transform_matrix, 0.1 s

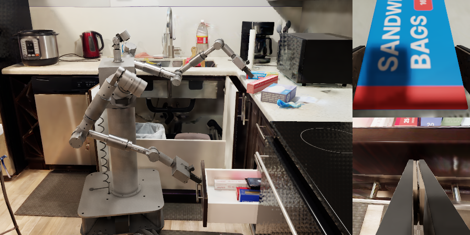R 348 -312 512, 80 -10 -59, -13 -99 0, 0. L 808 234 952, 69 -22 -69, -30 -95 1, 78. Camera 25 -1707 1390, 14 93 -34, 99 -14 0
right matrix: 0.581 -0.126 0.804 0.348 -0.078 -0.992 -0.100 -0.312 0.811 -0.004 -0.586 0.512; gripper: 0.000
left matrix: 0.661 -0.300 0.688 0.808 -0.202 -0.954 -0.221 0.234 0.723 0.007 -0.691 0.952; gripper: 0.078

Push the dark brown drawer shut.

right matrix: 0.590 -0.123 0.798 0.357 -0.076 -0.992 -0.096 -0.314 0.804 -0.004 -0.595 0.512
left matrix: 0.663 -0.299 0.686 0.798 -0.202 -0.954 -0.221 0.238 0.721 0.008 -0.693 0.964
